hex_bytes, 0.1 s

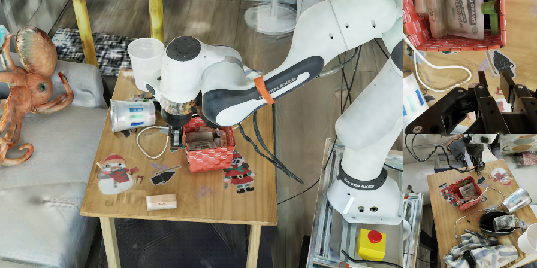R -68 948 942, -9 98 18, 4 19 -98, 23. Camera 1066, 0 70 72, 100 0 0

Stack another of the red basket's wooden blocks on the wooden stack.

8757228297BC83481EBA9
